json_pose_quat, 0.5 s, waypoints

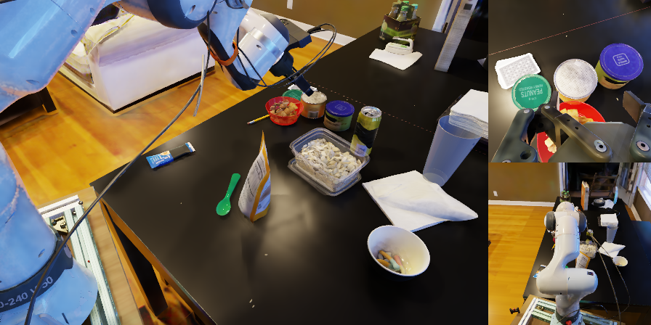R 781 303 115, 66 -11 -74, -16 -99 1, 88. Camera 149 -391 623, 38 64 -67, 85 -52 -1
{"arm": {"position": [0.781, 0.303, 0.115], "rotation": [0.033, 0.930, -0.074, 0.360], "gripper": 0.088}}

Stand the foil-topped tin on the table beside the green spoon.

{"arm": {"position": [0.787, 0.315, 0.096], "rotation": [0.027, 0.929, -0.063, 0.364]}}
